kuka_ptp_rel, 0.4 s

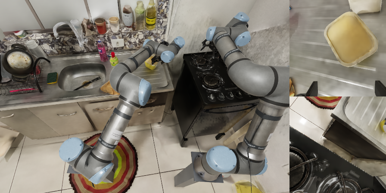R joints -90 -119 -71 -77 111 -134, 707 -390 398, 5 35 -93, 70 65 29, 88. L joints -118 -151 -39 -81 119 -49, 752 -52 247, 23 42 -88, 39 -87 -32, 88. Camera -193 4 1159, 56 2 -83, 6 -100 1

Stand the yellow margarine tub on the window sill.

L: PTP_REL {A1 -1.99, A2 -5.49, A3 2.05, A4 6.05, A5 9.97, A6 -13.27}
L: GRIP(87.2)
